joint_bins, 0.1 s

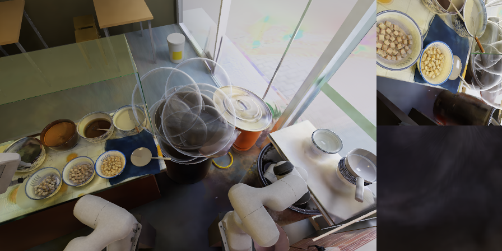R joints -63 95 16 -80 65 175 7, 327 -679 -341, 34 10 -93, -94 5 -34, 43. L joints 156 85 -116 -122 28 76 25, 160 654 412, 33 -58 -74, 47 -58 67, 76. Camera -154 -25 1219, 56 -2 -83, -2 -100 1

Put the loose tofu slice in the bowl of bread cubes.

128 128 128 128 129 128 127 149 128 128 128 128 128 128 128 255
